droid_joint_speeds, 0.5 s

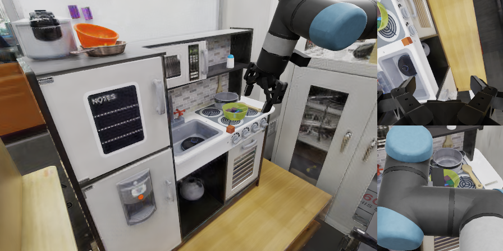R joints -208 -92 106 -117 -82 83, 536 -88 211, 25 3 -97, -91 34 -23, 85. Camera 225 445 464, 67 -57 -48, -67 -75 -5

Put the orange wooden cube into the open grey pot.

[-0.06, 0.34, 0.01, -0.55, 0.11, 0.94, 0.00]
